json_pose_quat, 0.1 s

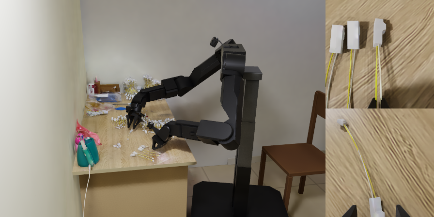R 562 49 35, 19 56 -81, 94 -33 0, 33. L 386 269 19, 53 -24 -81, -42 -91 -1, 3. Camera 123 1777 798, 13 -93 -34, -99 -14 0
{"right": {"position": [0.562, 0.049, 0.035], "rotation": [0.180, -0.775, -0.551, -0.251], "gripper": 0.033}, "left": {"position": [0.386, 0.269, 0.019], "rotation": [0.062, 0.930, -0.207, 0.298], "gripper": 0.003}}

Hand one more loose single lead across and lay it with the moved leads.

{"right": {"position": [0.562, 0.049, 0.028], "gripper": 0.034}, "left": {"gripper": 0.000}}
